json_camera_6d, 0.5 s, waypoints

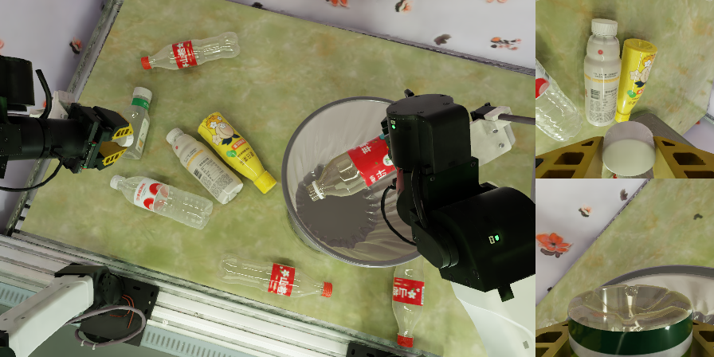R 215 -62 492, 31 -48 82, 53 81 27, 52. L -247 -68 585, 49 -10 87, 49 -79 -37, 29. Camera 773, 1 -25 -97
{"right": {"position": [0.215, -0.062, 0.492], "rotation": [0.789, -0.353, -0.502, 0.530, 0.805, 0.267], "gripper": 0.052}, "left": {"position": [-0.247, -0.068, 0.585], "rotation": [-0.721, -0.607, 0.333, 0.492, -0.788, -0.371], "gripper": 0.029}}

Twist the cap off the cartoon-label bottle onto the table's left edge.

{"right": {"position": [0.206, -0.020, 0.626], "rotation": [0.610, -0.533, -0.586, 0.629, 0.776, -0.051], "gripper": 0.037}, "left": {"position": [-0.385, -0.024, 0.706], "rotation": [-0.743, -0.663, 0.096, 0.669, -0.742, 0.046], "gripper": 0.009}}
